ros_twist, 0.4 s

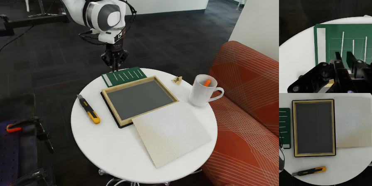R 557 278 59, -1 0 -100, 100 3 -1, 17. Camera 326 -390 551, 37 64 -67, 90 -43 9

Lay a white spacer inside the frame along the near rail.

twist: {linear: {x: -0.001, y: 0.002, z: -0.029}, angular: {x: 0.01, y: -0.01, z: 0.00}}
gripper: {position: 0.018}
